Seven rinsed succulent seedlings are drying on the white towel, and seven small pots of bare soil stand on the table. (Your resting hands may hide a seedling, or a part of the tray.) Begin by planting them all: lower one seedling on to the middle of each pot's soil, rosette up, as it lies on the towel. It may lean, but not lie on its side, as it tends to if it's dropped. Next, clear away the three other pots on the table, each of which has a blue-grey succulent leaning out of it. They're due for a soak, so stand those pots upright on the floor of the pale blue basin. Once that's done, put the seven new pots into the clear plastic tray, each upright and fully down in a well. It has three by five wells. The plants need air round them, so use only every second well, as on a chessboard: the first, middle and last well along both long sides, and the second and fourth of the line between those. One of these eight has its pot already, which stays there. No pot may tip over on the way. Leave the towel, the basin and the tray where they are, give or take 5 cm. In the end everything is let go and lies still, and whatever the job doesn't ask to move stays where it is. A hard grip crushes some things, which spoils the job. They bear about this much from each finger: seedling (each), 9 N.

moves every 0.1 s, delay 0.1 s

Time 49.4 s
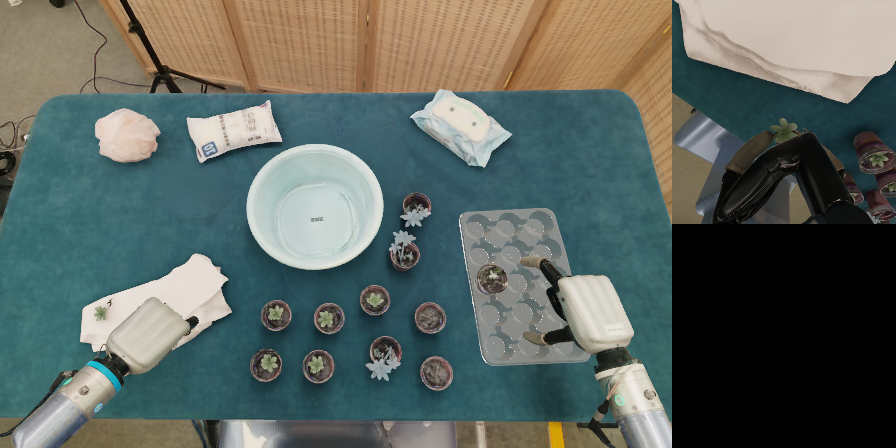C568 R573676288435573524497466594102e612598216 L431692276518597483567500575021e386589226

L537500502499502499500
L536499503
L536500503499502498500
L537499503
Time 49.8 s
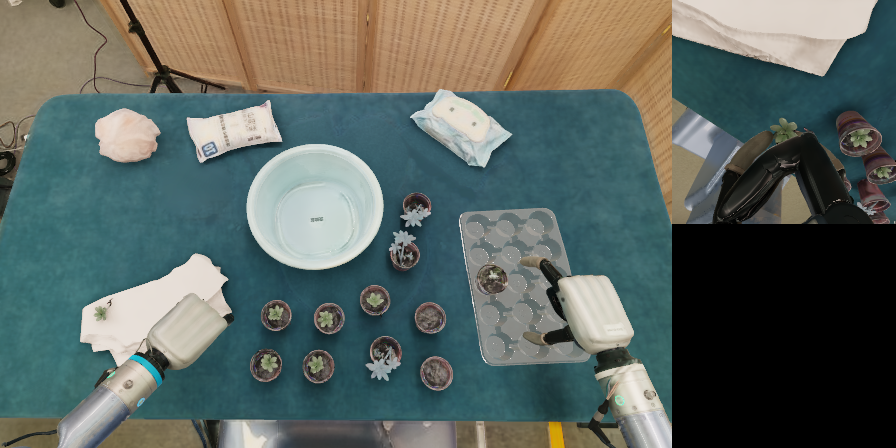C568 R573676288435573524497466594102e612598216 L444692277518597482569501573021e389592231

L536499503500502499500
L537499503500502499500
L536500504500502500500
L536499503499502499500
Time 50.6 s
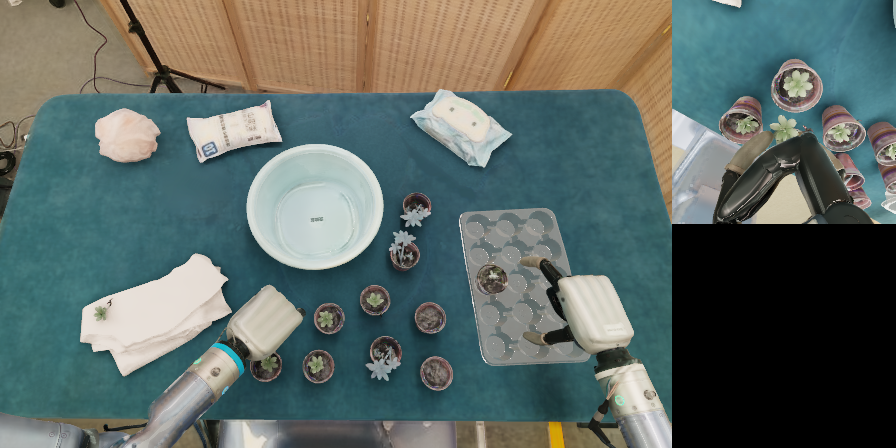C568 R573676288435573524497466594102e612598216 L474692280517597481574500567021e405600246

L535499505500503500500
L535500504
L535500504500502500500
L536500502500503499500
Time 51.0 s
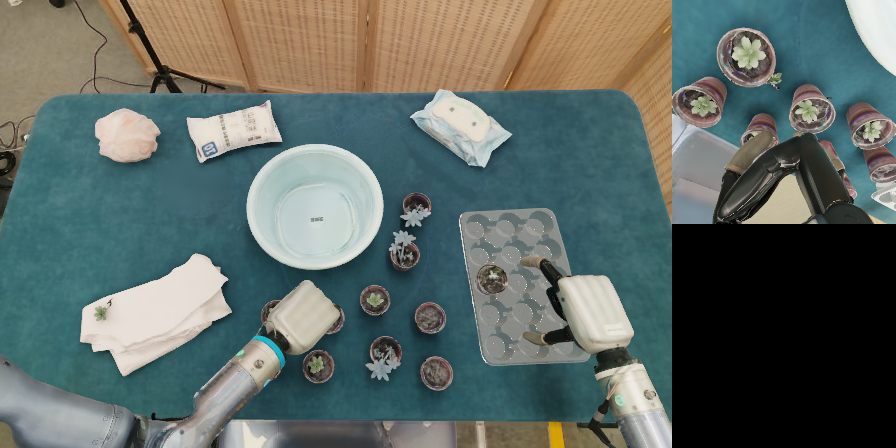C568 R573676288435573524497466594102e612598216 L488692282516597480576501565021e416603252

L534500503
L534500503500502500500
L536500503500503500500
L536500503
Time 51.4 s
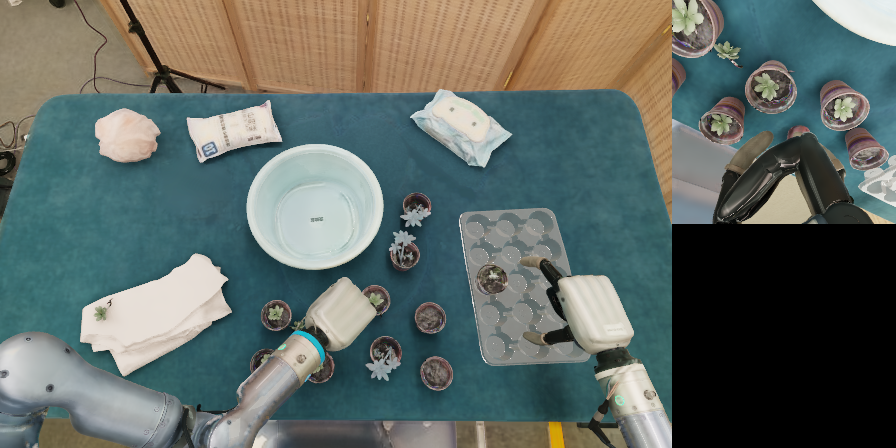C568 R573676288435573524497466594102e612598216 L502692283516597480578500562021e428605256

L535501503499503500500
L536502503499503500500
L535501503500503500500
L535502501
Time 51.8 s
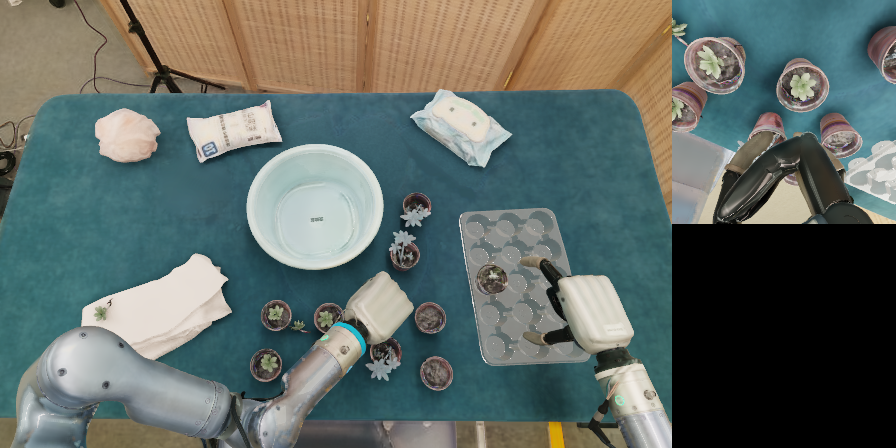C568 R573676288435573524497466594102e612598216 L517692285515597480581500559021e440605257

L531503502500502500500
L526503501
L521503500499502500500
L513502500
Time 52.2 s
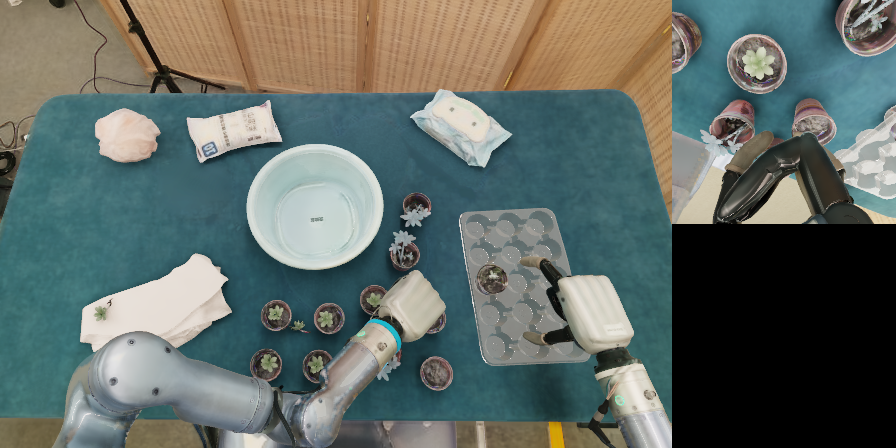C568 R573676288435573524497466594102e612598216 L529693286514597479582500557021e450606257

L510503500
L510505501
L510504500
L508503500
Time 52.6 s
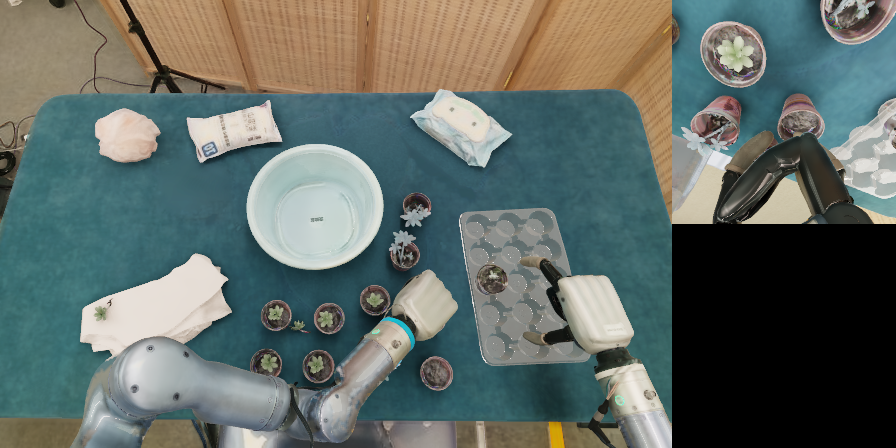C568 R573676288435573524497466594102e612598216 L533695286514597479583500556021e454607256

L507503500
L507504500
L507504500
L506503499
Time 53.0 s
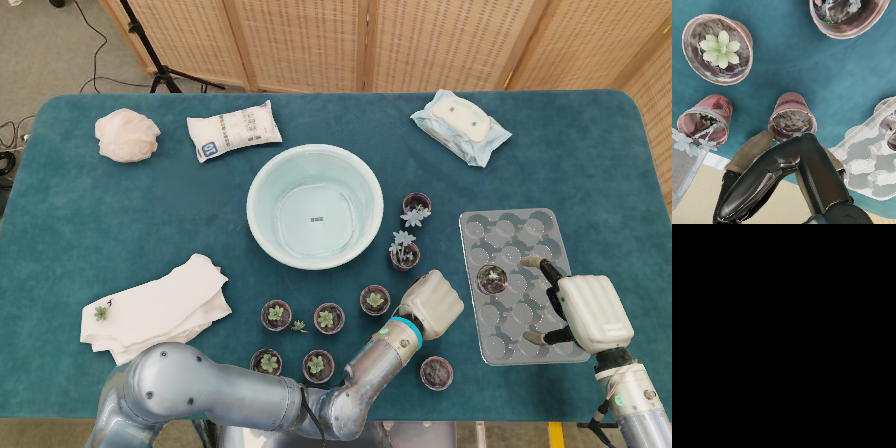C568 R573676288435573524497466594102e612598216 L536696287514597479583500556021e457609255

L503501499
hold
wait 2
L501496500
L501491500
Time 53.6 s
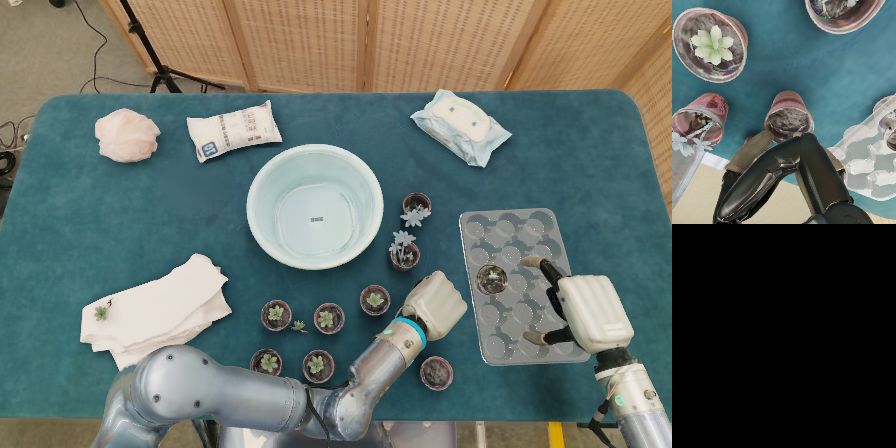C568 R573676288435573524497466594102e612598216 L537696286514597478583501556021e458608255

L498478500500500500540
L494468501500499499540
L495474502501499499534
L488479501500497499520
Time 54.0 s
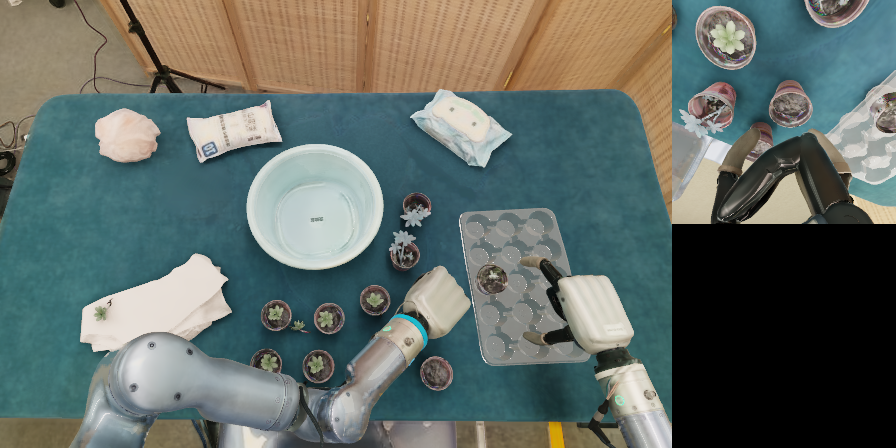C568 R573676288435573524497466594102e612598216 L536687286515597479583500556054e455602257

L480476498498496499510
L477473503499494498505
L473478503499494498500
L469483500498494498500
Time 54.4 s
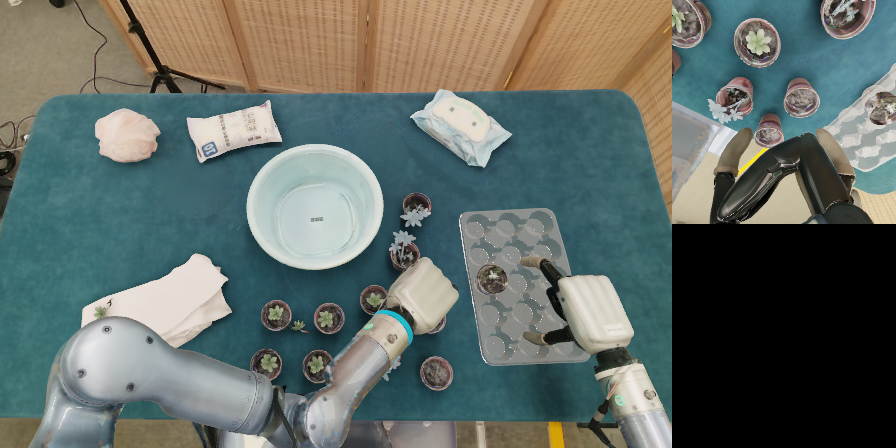C568 R573676288435573524497466594102e612598216 L529678286518596478579499561065e449594259

L477490501499496499500
L476493501500496499500
L469492499499495498500
L463492501499493499500
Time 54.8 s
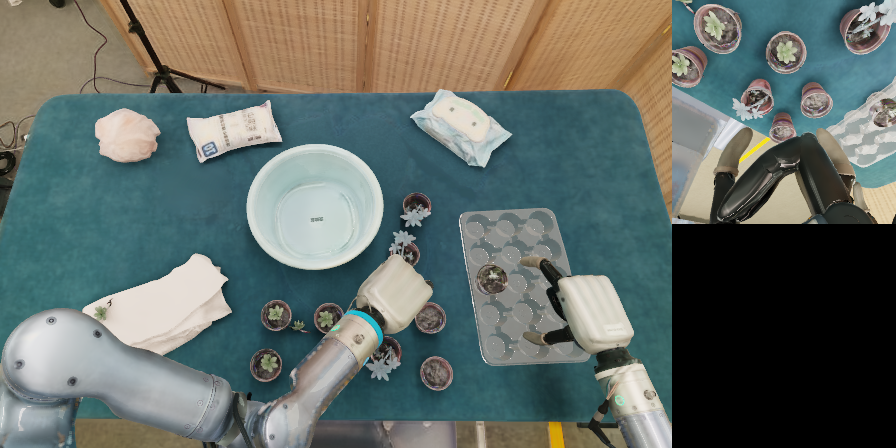C568 R573676288435573524497466594102e612598216 L518673286522595477575498566066e440591260

L477495501499496499500
L477497500499497499500
L469497499499496498500
L463498500499494499500
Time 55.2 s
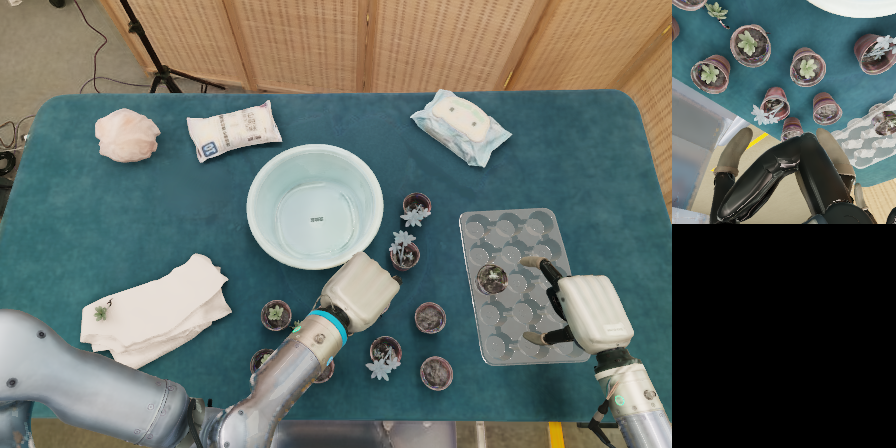C568 R573676288435573524497466594102e612598216 L507671286526594477571498571066e430589258

L463498500499494499500
L463499500499494498500
L462500500499494498500
L463500499498494498500
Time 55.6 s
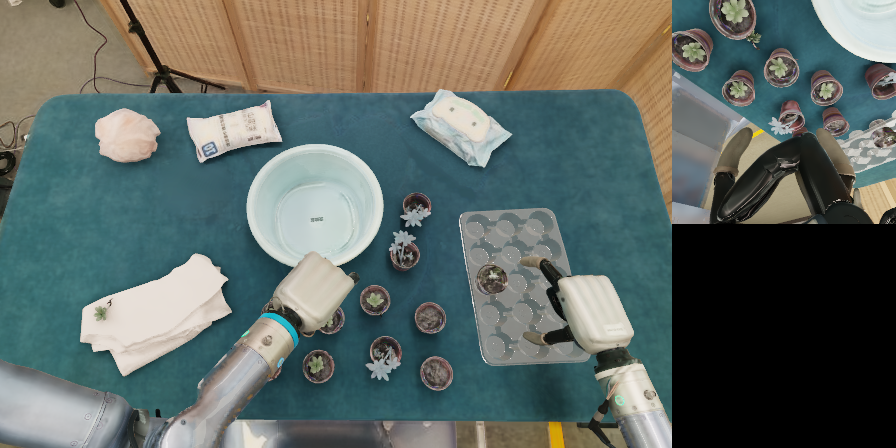C568 R573676288435573524497466594102e612598216 L492670286530593478564497577066e417587254

L463500499498494498500
L463501499499495499500
L464501499499495499500
L464501498498495498500
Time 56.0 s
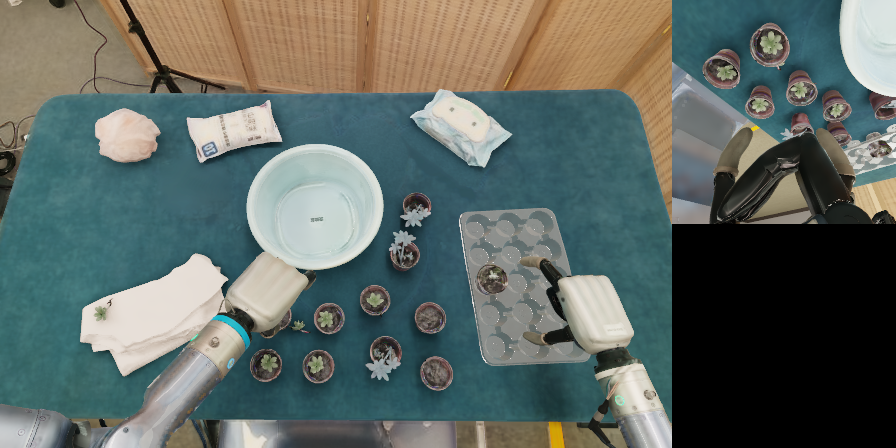C568 R573676288435573524497466594102e612598216 L477670286535591479558497582066e405585247

L463501498498494498500
L463501498498494499500
L464500498499495499500
L464500499499495499500
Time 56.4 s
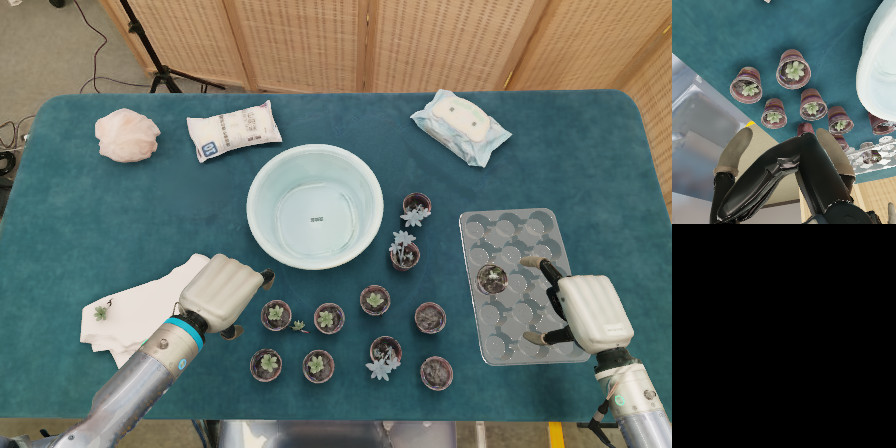C568 R573676288435573524497466594102e612598216 L462670285539590480550498586066e395582237

L463501499499495499500
L463500500499495499500
L463501499498495499500
L463500499499495499500
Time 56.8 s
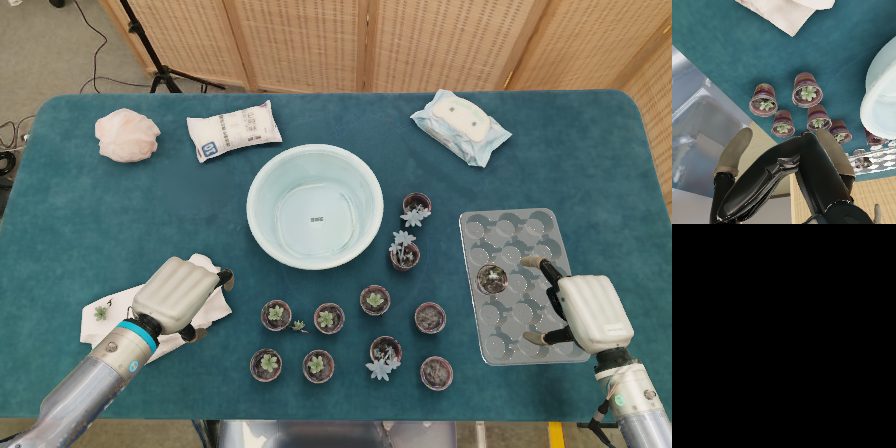C568 R573676288435573524497466594102e612598216 L446670285544588481542498591066e387577224

L463500499499495499500
L466501499499495499500
L478501499499497500500
L483500499499498500500
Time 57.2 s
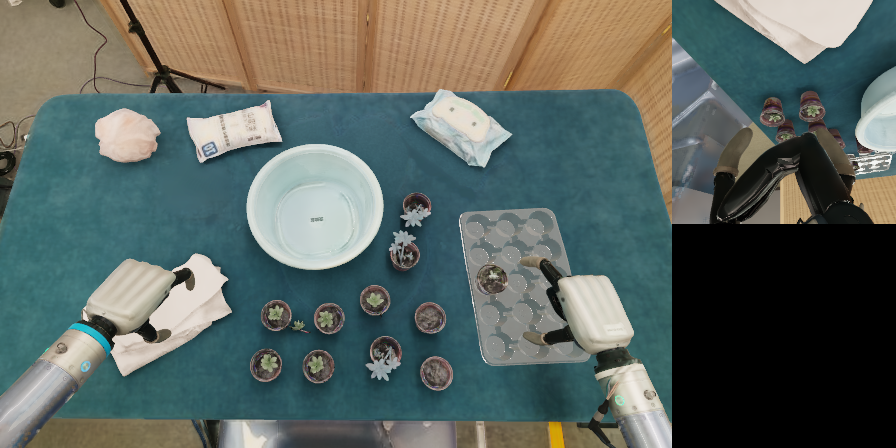C568 R573676288435573524497466594102e612598216 L434670285547587483536499593066e384575215

L483499500500498499500
L481500500500497500500
L486501499
L489500499
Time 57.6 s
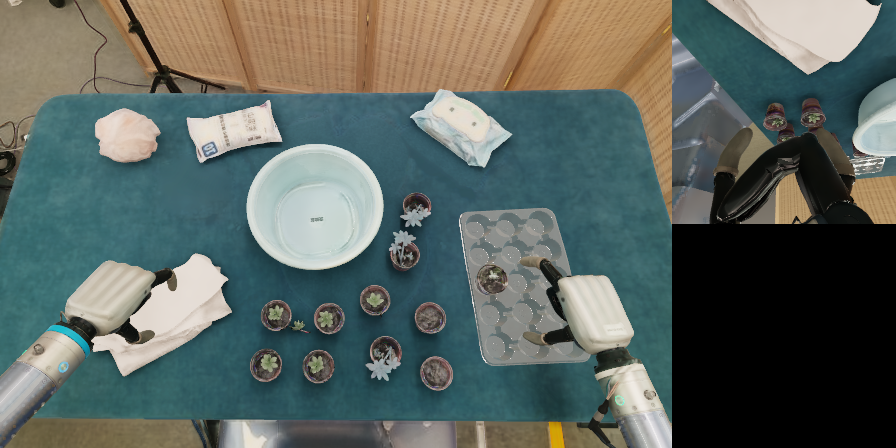C568 R573676288435573524497466594102e612598216 L427670285549586484533499594066e382575211

L490500499500499500500
L491500500
L492500500499499500500
L492500499e500497498
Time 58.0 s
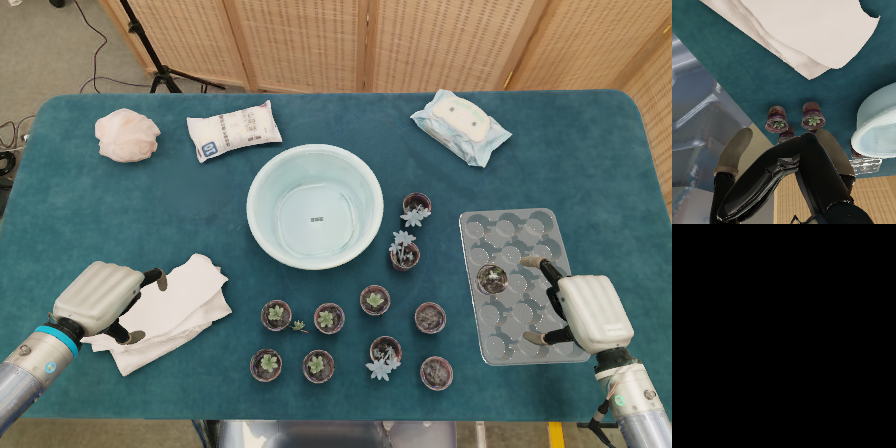C568 R573676288435573524497466594102e612598216 L424670285549585484532499595066e382575208

L492500499500499500500
L494501499
L497501499
hold
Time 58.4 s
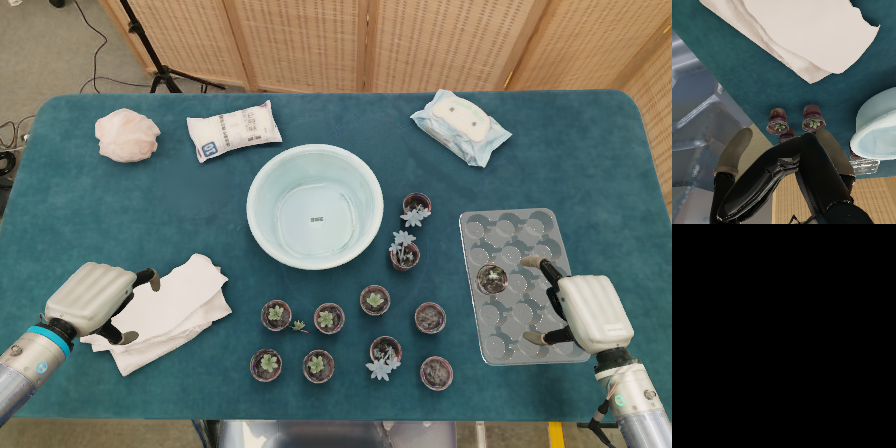C568 R573676288435573524497466594102e612598216 L422670284550585484531500595066e382575207

hold
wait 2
L485500500499498500500
L470500500
L462501499500498501500
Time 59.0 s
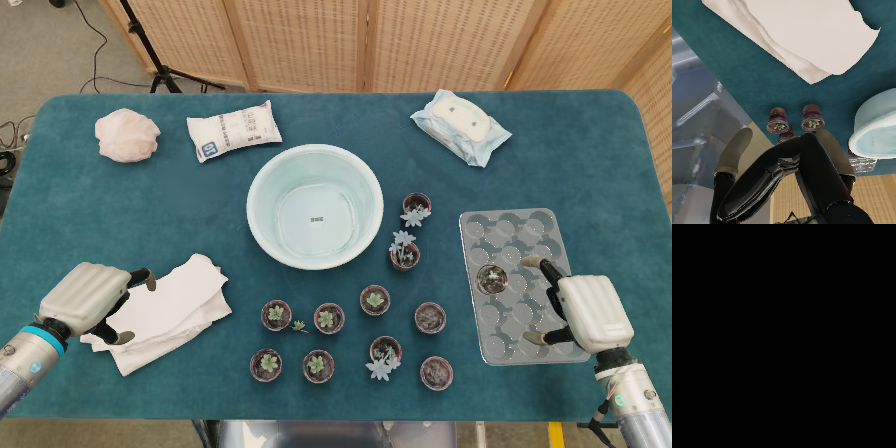C568 R573676288435573524497466594102e612598216 L418670284552584485529500596066e381575205

R489500500500498499469 L477502498
R478500499500496498469 L492502499500502503500
R468500499500490497491
R466500499500486495500
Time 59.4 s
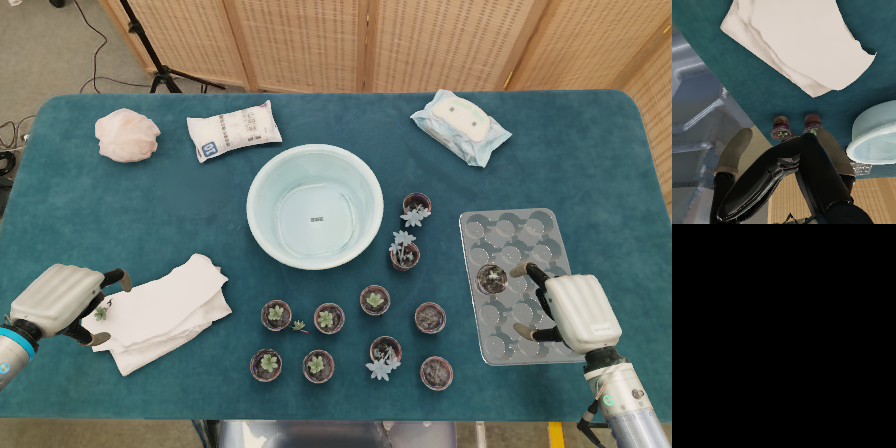C568 R568676288437574521491466594071e611598218 L410670284551585485528500596066e380577200

R465499499501484493500
R465499499501483493500
R465500499500483493500
R465500498500483493500
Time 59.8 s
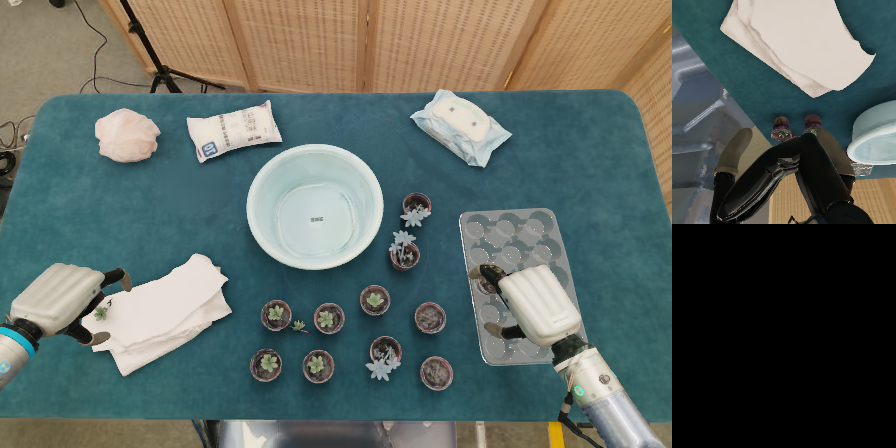C568 R553676287441580507467467589071e609596225 L410670284551585485528501596066e380577200

R465500498500483493500
R465500498500483493500
R465500499500483493500
R465500499501483492500
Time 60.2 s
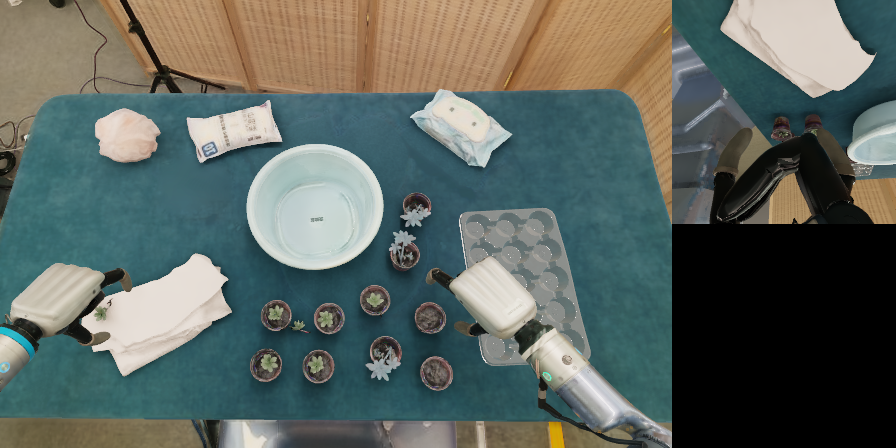C568 R539676287449586494444472578071e605592233 L410670284551585485528501596066e380577200

R465500499501483492500
R465500499501483493500
R465501499501483493500
R465503500501484493500
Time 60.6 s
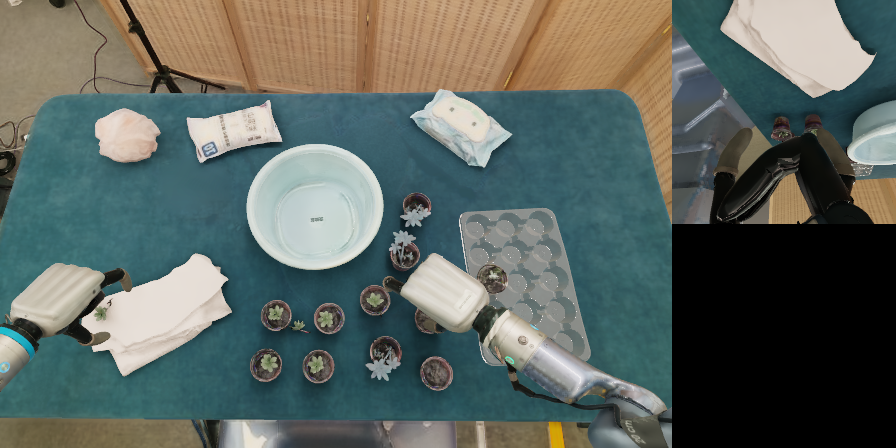C568 R525676286462591484424479561071e599588243 L410670284551585485528501596066e380577200

R465504500501483493500
R465505499500483493500
R466508499501483492500
R466510499502483492500
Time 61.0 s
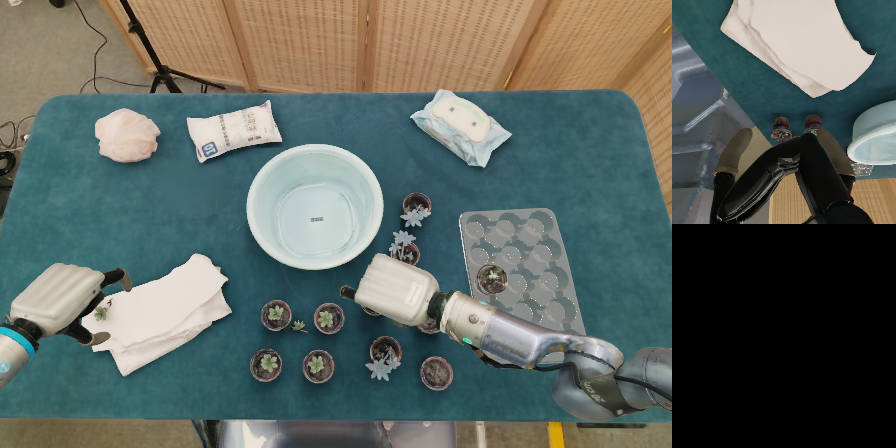C568 R511678286476594477410487541071e588585252 L410670284551585485528501596066e380577200

R468513499501483493500
R472514499501484493500
R483512499502489495500
R490513499501494497500
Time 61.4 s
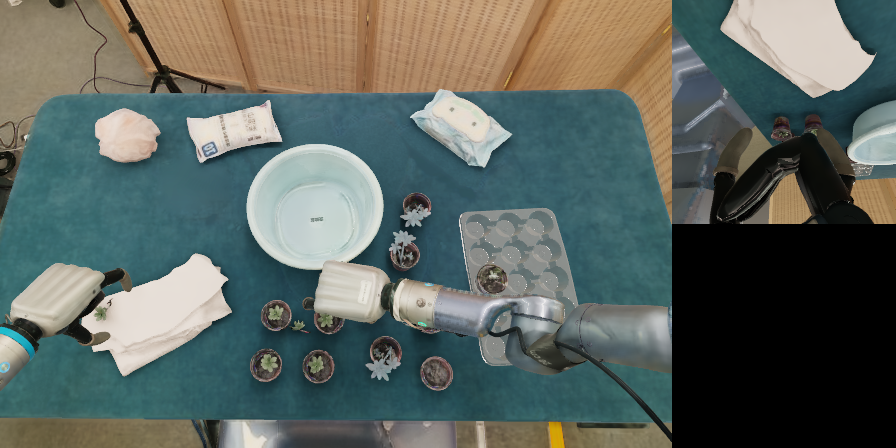C568 R498683286490596474402495520071e576586260 L410670284551585485528501596066e380577200

R494516499500496498500
R494515499500496498500
R495512499500497498500
R495509499
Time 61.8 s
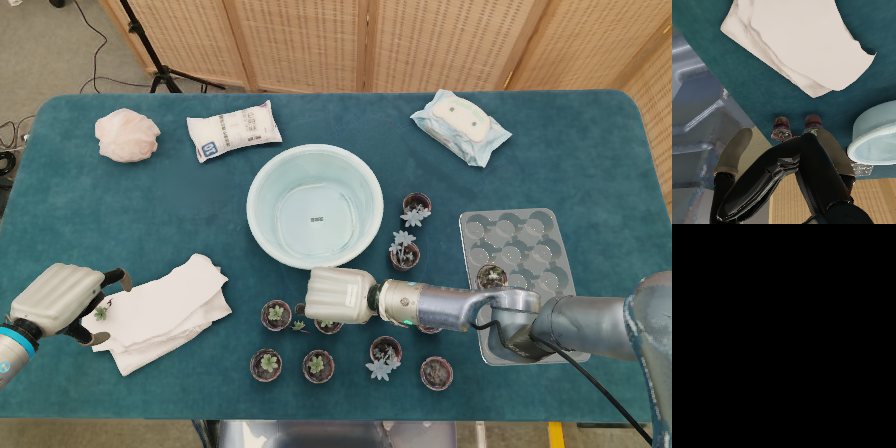C568 R495689286495596474401499514071e570589262 L410670284551585485528501596066e380577200

R496508499500498499500
R497507500
R497507500501498499500
R497507499
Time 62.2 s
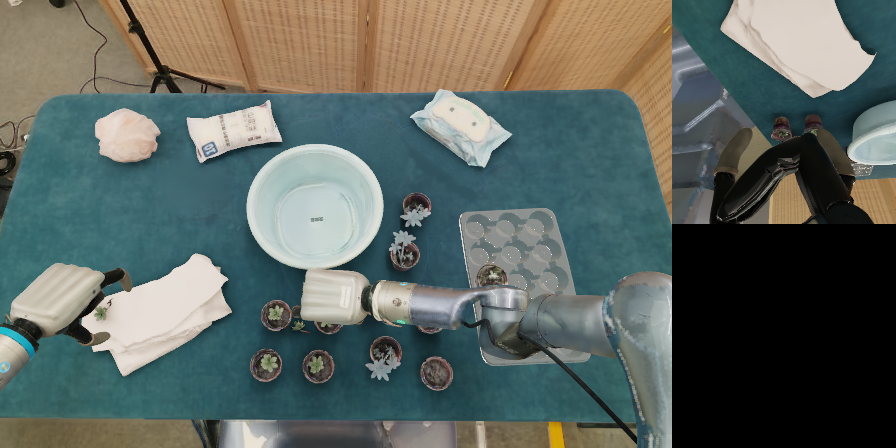C568 R494692286496596474401499513071e568591263 L410670284551585485528501596066e380577200

R497506499500498500500
R499503499
hold
hold
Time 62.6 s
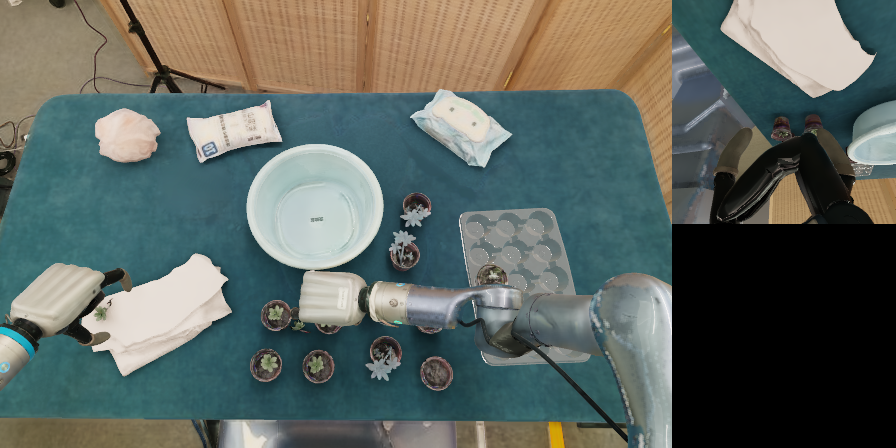C568 R493693286497597474401500511071e567593263 L410670284551585485528501596066e380577200

hold
R500508500
R501515500
R502519499
R502520499
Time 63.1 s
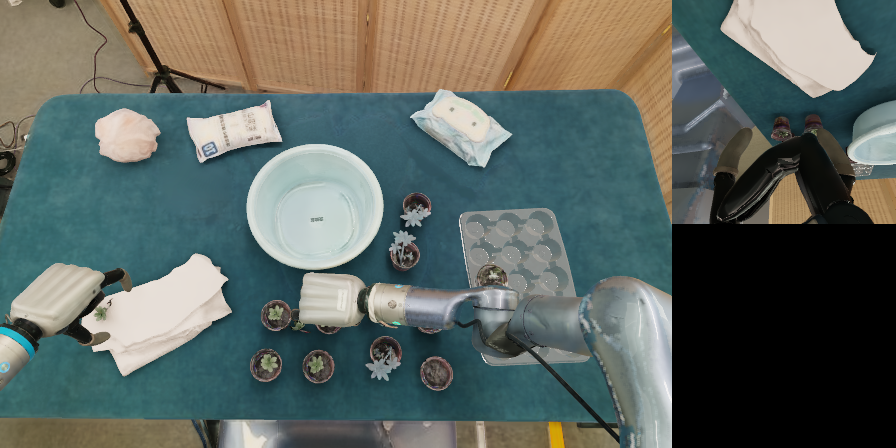C568 R493697286497597474401500510071e566596263 L410670284551585485528501596066e380577200

R501515499
R500510499
R500504500500500500468
R501502500500500500468
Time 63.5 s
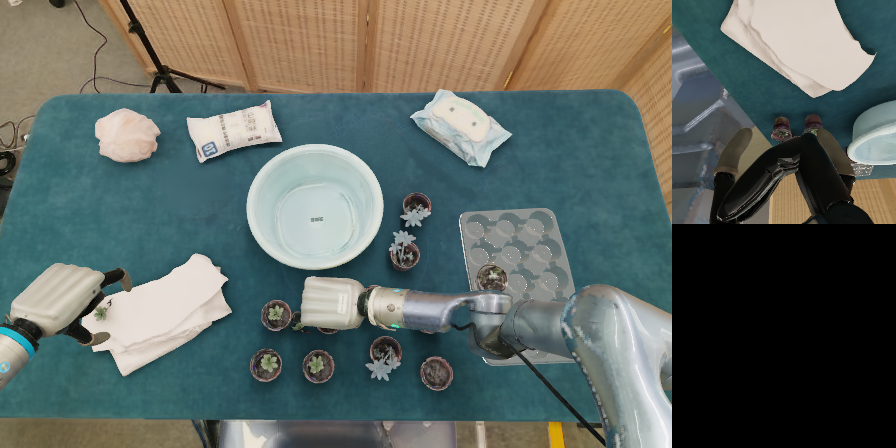C568 R493702286497597474401500510061e565601263 L410670284551585485528501596066e380577200

R501501500500500500492
R501501500500501500494
R501501500500501499494
R501501500499501499494
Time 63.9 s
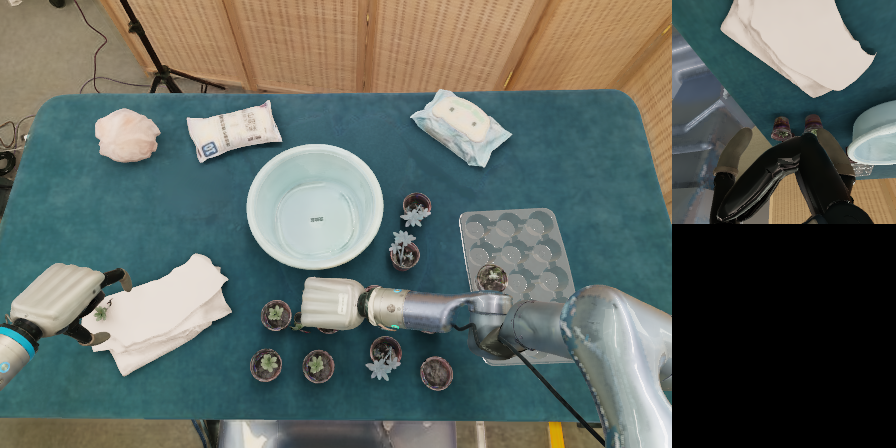C568 R493702286497597475401500510052e565601263 L410670284551585485528501596066e380577200

R501496500500500500504
R501492500
R501477498
R501464496
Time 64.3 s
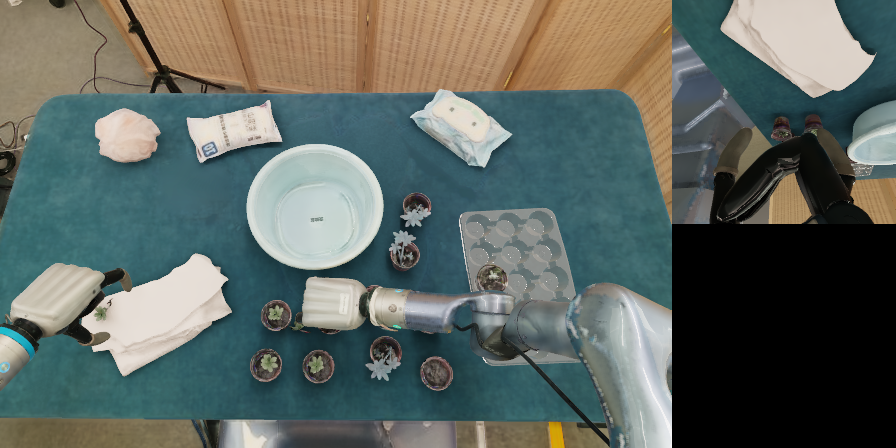C568 R494700285498597474401500510052e566598263 L410670284551585485528501596066e380577200

R503461486500499501500
R508465475500498500500
R511478469499498500500
R511488470
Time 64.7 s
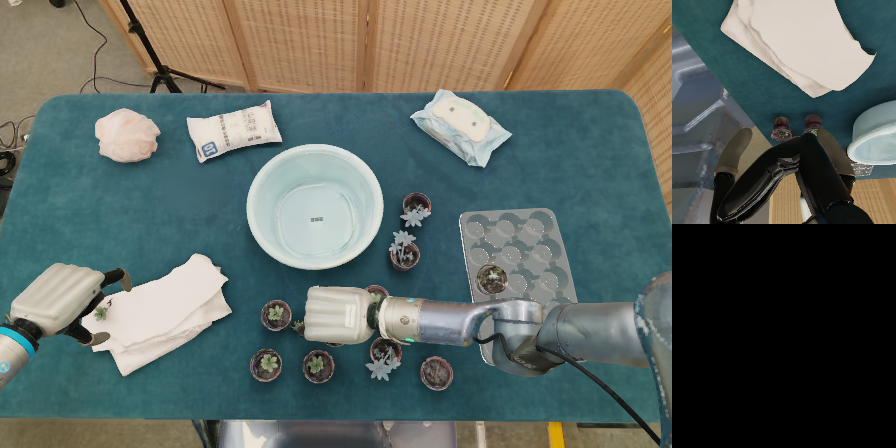C568 R497687277499597475400500507052e573586261 L410670284551585485528501596066e380577200

R512497469499499500500
R511499469499498501500
R511506470
R511513471499499500500
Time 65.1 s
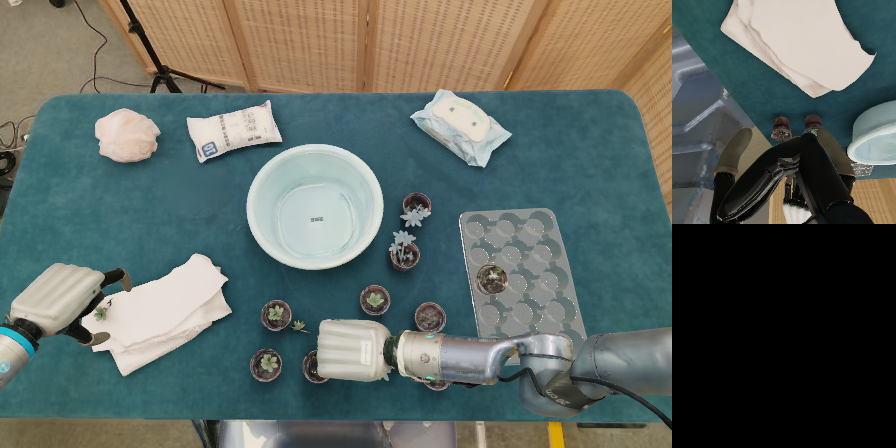C568 R502686264499597475400500504052e580586258 L410670284551585485528501596066e380577200

R508519477499499500500
R505520485
R502517490
R501509495
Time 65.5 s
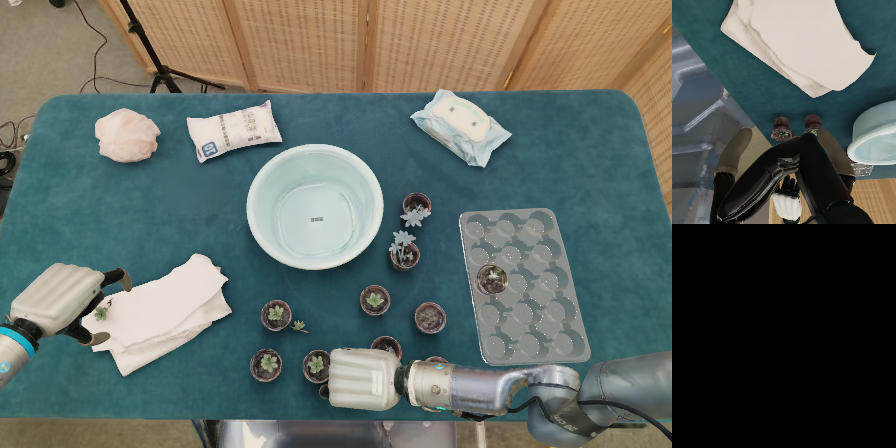C568 R505693256500597475400501502052e584593256 L410670284551585485528501596066e380577200

R500507498
R499509500
R499510498
R499508499
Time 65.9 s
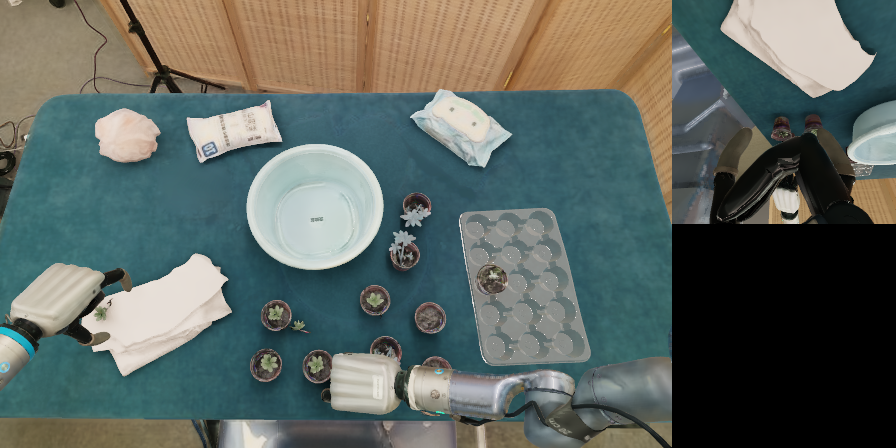C568 R505698255500597474400500503052e584597256 L410670284551585485528501596066e380577200

R499507500
R500506500
R500506499
R499506499500499501500
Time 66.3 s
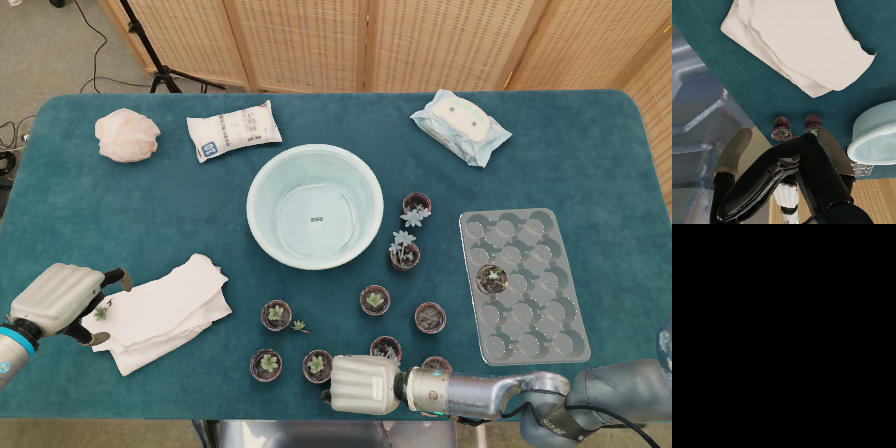C568 R506701255500597475400500503052e583600255 L410670284551585485528501596066e380577200

R499503500
hold
R498499500
hold
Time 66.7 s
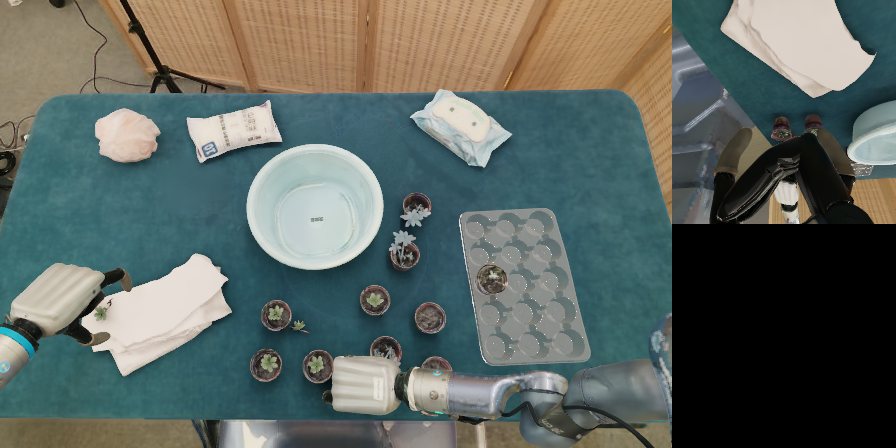C568 R506702255499597474400500502052e583601255 L410670284551585485528501596066e380577200

hold
R499499501500500500529
R499499501500500500529
R499499500500500500514
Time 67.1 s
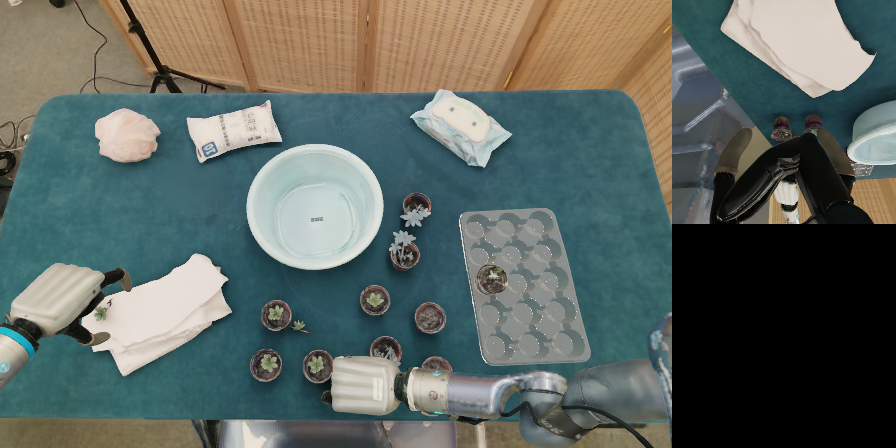C568 R505702255499597475400500502065e582601255 L410670284551585485528501596067e380577200

R500500500500501500505
hold
hold
hold
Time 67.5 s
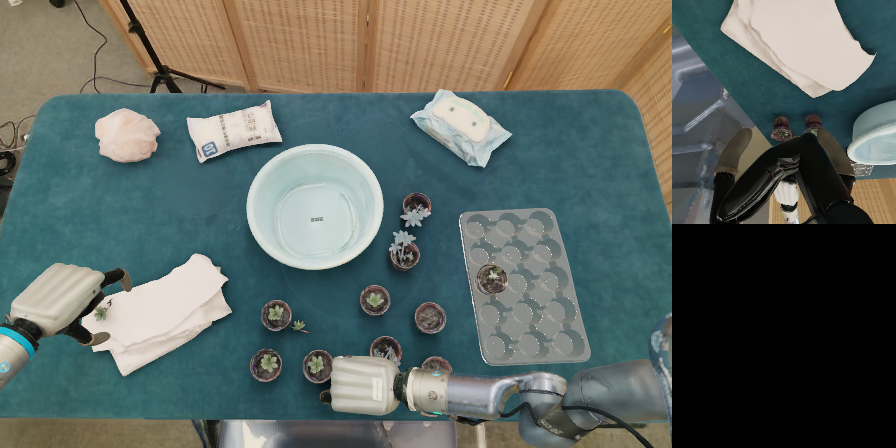C568 R505702255499597475400500502066e583601255 L410670284551585485528501596067e380577200

R500496500
R500491500
R495480505
R490470510
R482474518500498500500
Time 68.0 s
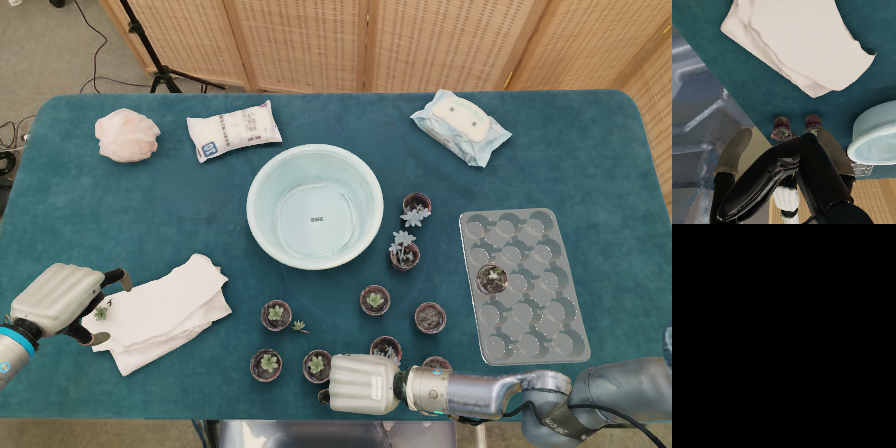C568 R504696255499597474400500503066e582597256 L410670284551585485528501596067e380577200

R478483521
R485491515502498499500
R484495516501498500500
R480497521
